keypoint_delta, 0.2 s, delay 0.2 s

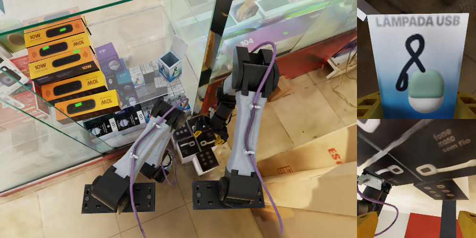R 132 833 221, -35 79 -50, 93 23 -29, 84. L -84 997 102, 11 99 5, 81 -6 -59, 55. Camera 1116, 1 94 35, 100 -1 0

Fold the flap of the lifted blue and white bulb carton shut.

R497500477486469477490473464 L476375501529470444575504467
